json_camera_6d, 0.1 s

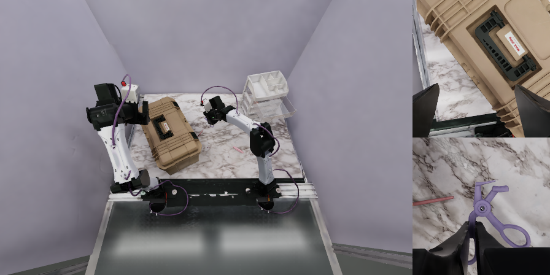R 20 -108 1046, -47 0 88, 67 -65 36, 6. L -310 -94 719, 10 -26 96, 99 14 -7, 86. Camera 953, 1 -49 -87
{"right": {"position": [0.020, -0.108, 1.046], "rotation": [-0.569, -0.764, -0.304, 0.673, -0.645, 0.362], "gripper": 0.006}, "left": {"position": [-0.310, -0.094, 0.719], "rotation": [0.115, -0.956, -0.269, 0.988, 0.137, -0.065], "gripper": 0.086}}

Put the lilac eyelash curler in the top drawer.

{"right": {"position": [0.055, -0.120, 1.016], "rotation": [-0.548, -0.777, -0.309, 0.693, -0.629, 0.351], "gripper": 0.000}, "left": {"position": [-0.310, -0.093, 0.719], "rotation": [0.114, -0.957, -0.267, 0.989, 0.136, -0.065], "gripper": 0.087}}
